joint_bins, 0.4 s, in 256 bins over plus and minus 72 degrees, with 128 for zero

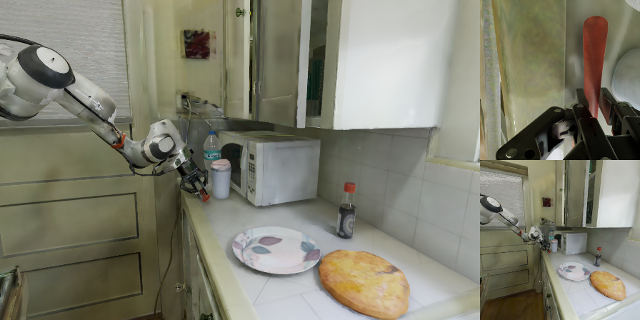R joints 67 56 -41 -90 20 154 133, 678 380 24, 46 -11 -88, 85 -22 48, 20. Camera 240 -572 376, 54 82 -20, 84 -55 0

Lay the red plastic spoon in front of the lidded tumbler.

128 128 128 128 128 128 128 10
